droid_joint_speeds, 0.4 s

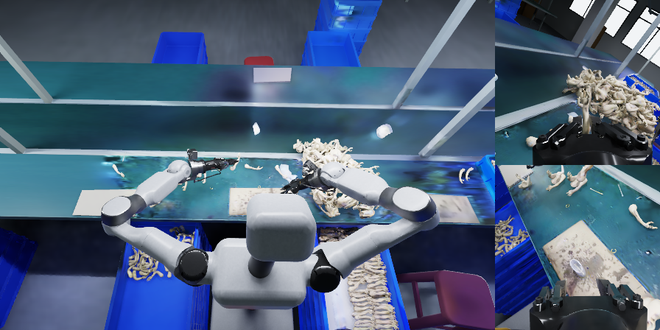R joints -100 -39 47 111 98 -19 -36, 402 -120 158, 5 65 -76, 84 -44 -32, 45. L joints 155 28 -102 -90 -105 10 37, 563 98 184, 37 -89 -27, -72 -45 52, 11. Camera -167 40 1332, 52 0 -85, 2 -100 1

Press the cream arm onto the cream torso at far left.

[-0.91, -0.02, 0.58, -0.33, 0.59, 0.61, -0.18, 0.48, 0.01, -0.30, 0.17, -0.47, -0.68, -0.43, -0.24, 1.00]
